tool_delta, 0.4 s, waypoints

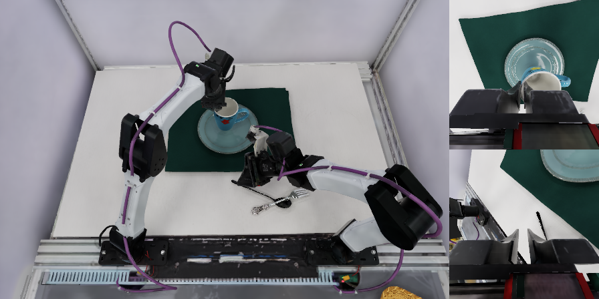R 28 869 374, -76 60 24, 62 56 55, 22. L -57 824 619, 4 89 46, 100 1 -9, 6. Camera 957, -3 87 48, 100 3 0

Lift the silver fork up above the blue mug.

R458495474503453432501 L504507502501502498494
